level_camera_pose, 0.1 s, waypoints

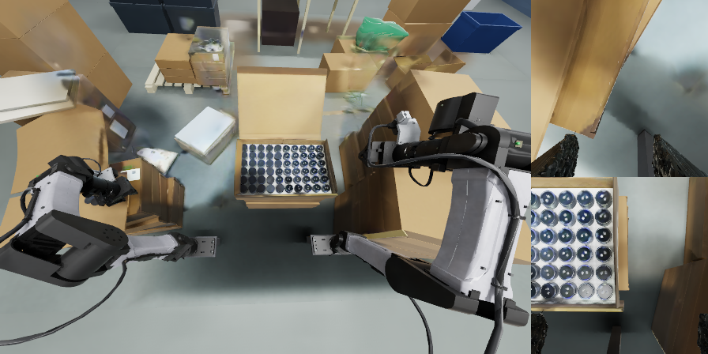R 348 418 221, -3 90 43, 100 4 1, 94. L -554 613 140, -14 99 4, 78 9 62, 48. Camera 752, 1 94 34, 100 -1 0
R587605305497590543600504501094 L361653285486599504578509562048

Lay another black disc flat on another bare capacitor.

R587604305496590543600504501094 L349653285482598505571509570049
